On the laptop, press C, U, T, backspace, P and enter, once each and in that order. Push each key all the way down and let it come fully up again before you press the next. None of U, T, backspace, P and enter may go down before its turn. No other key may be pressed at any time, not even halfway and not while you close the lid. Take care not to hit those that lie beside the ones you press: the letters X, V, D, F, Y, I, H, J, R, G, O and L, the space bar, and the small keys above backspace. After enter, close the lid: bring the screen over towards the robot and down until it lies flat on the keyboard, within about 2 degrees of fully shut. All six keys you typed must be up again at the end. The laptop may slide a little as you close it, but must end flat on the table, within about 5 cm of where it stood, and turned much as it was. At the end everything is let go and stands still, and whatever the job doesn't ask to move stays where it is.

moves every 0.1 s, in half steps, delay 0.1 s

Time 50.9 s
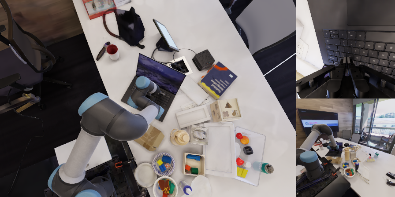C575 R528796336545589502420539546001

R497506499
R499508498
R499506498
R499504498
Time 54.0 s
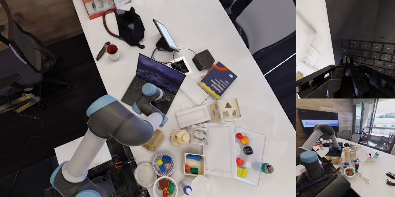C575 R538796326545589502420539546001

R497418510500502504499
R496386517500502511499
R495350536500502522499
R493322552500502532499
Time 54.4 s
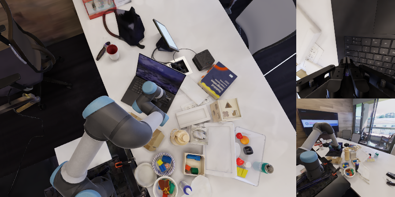C575 R537787327542591501420537546001

R491308576500500543499
R491300592499500552499
R492304612500500554499
R494308627500500556499
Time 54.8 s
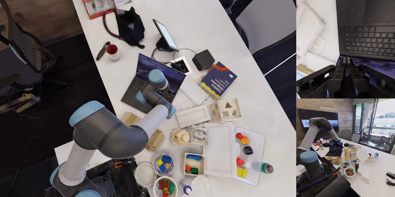C575 R536767337525597500414522546001

R500324644500500549499
R507340654500502545499
R516374655500502532499
R521406653500502522499
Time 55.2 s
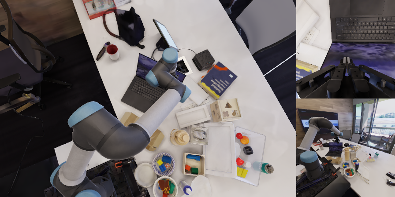C575 R537747355505600500411504546001

R528450637500500511499
R535486622
R529530590
R522564562
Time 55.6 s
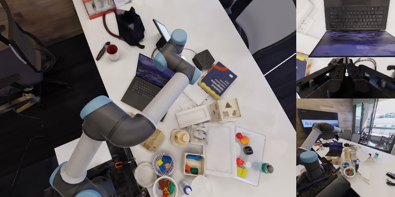C575 R541742371500600500411500546001

R512574536
R507576519
R503556507
R501536504
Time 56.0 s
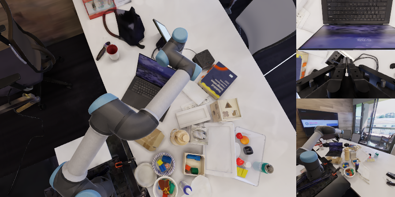C575 R542750375500600500411500546001

R500520500
R498512501
R497508499
R497506499
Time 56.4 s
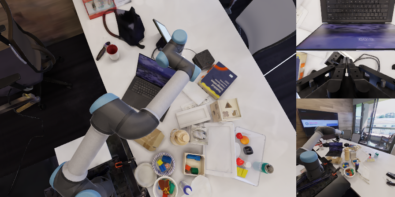C575 R542752376501600500411500546001

R497504499
hold
hold
hold
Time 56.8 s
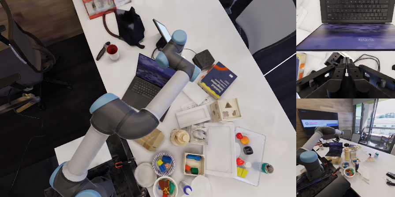C575 R542753375500600500411500546001

hold
R496496491
R492494484
R483486468
R478476455
R471468436
R463464422
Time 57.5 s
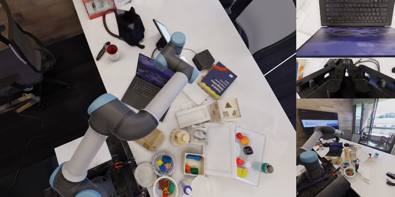C575 R539753371500600499411500546001

R452464400
R443466381
R430476360
R422484344
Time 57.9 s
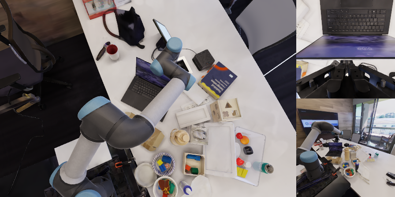C575 R533750360500600500411500546001

R418506334
R413524328
R415546331
R416562335
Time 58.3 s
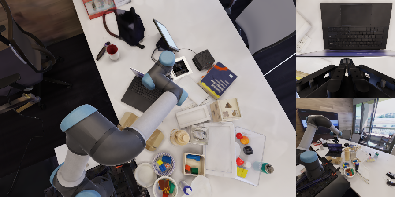C575 R523752340500600500411500546001

R423584348
R429600356
R437620372
R444634384
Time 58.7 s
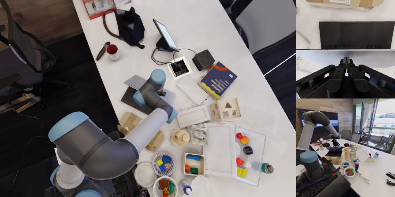C575 R514763322500600500411500546001

R454642404
R462648420
R473640442
R481628458
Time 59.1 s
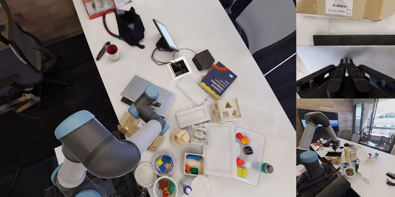C575 R508781311500600500411500546001

R489602472
R493580483
R498554490
R500536494
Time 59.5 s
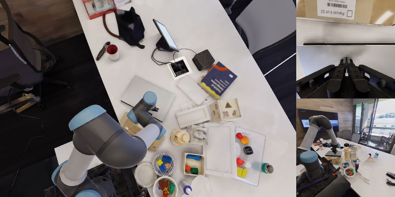C575 R506793308500600500411500546001

R501522497
R504514499
R504508499
R504504499
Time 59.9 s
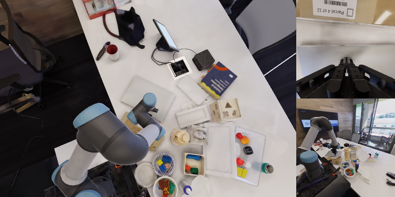C575 R506796308500600500411500546001

R504502500
R504500500
R504500500
R504498500
R504498500
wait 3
R501482502
R501466502
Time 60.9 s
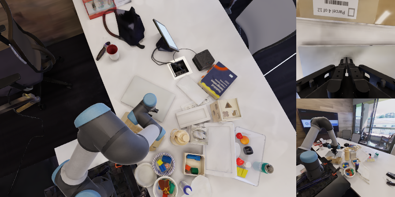C575 R506796307500600500411500546001

R500422500500500500540
R497384497500500500540
R494352491500500500540
R490332487500500500540
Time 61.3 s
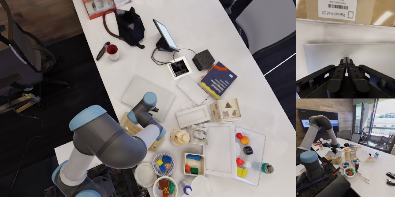C575 R507787308500600500411500546015

R490348485500500500540
R490372485500500500540
R491412488500500500540
R494444491500500500540
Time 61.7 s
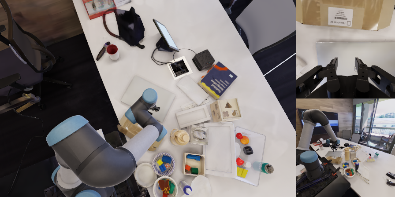C575 R506770306500600500411500546053

R496468495500500500532
R496484495500500500519
R497490497500500500505
R497494497
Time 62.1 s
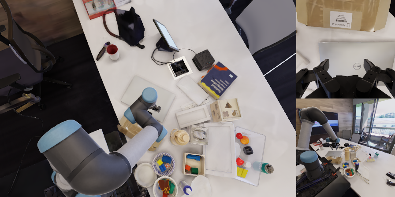C575 R506766306500600500411500546085

R497496497
hold
hold
hold
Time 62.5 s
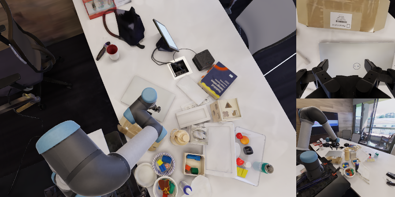C575 R505766305500600500411500546085

hold
hold
hold
hold
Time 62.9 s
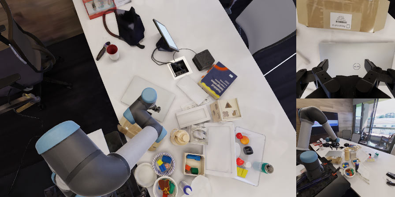C575 R505766305500600500411500546085

hold
hold
hold
hold
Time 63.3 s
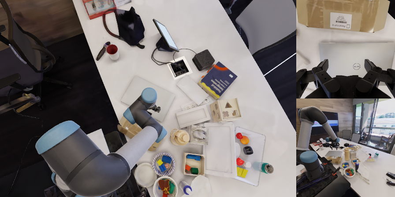C575 R505766305500600500411500546085

hold
hold
hold
hold
